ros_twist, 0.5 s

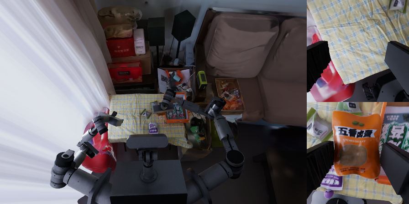R 477 -98 121, 26 4 -96, 15 -99 0, 60. L 407 227 166, 38 -17 -91, -42 -91 0, 72. Camera -88 -15 1307, 48 -2 -88, -4 -100 0

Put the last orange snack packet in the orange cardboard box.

right_twist: {linear: {x: 0.044, y: -0.199, z: 0.004}, angular: {x: -0.03, y: 0.01, z: -0.23}}
right_gripper: {position: 0.055}
left_twist: {linear: {x: 0.000, y: 0.000, z: 0.000}, angular: {x: 0.00, y: 0.00, z: 0.00}}
left_gripper: {position: 0.072}
